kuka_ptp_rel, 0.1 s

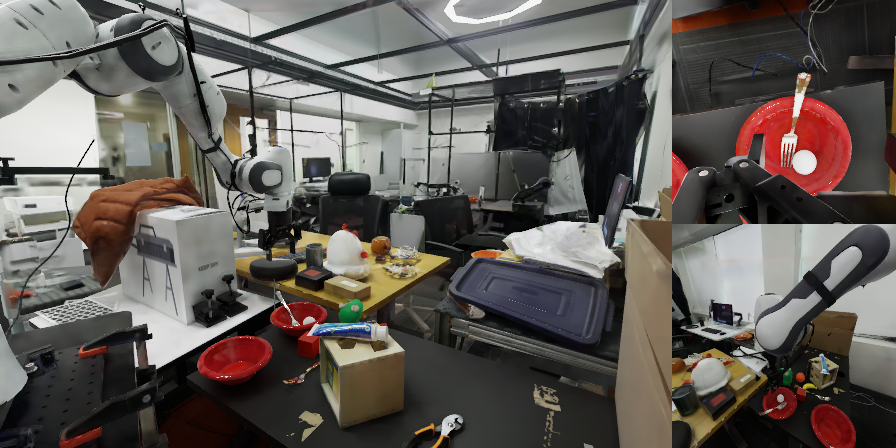R joints 36 49 -8 -89 15 140 98, 617 366 219, 2 10 -100, 98 19 4, 87. Camera 205 -571 519, 55 82 -19, 83 -56 -2

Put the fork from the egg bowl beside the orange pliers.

PTP_REL {A1 -0.01, A2 1.48, A3 -0.04, A4 0.77, A5 0.68, A6 0.54, A7 0.46}
GRIP(87.4)
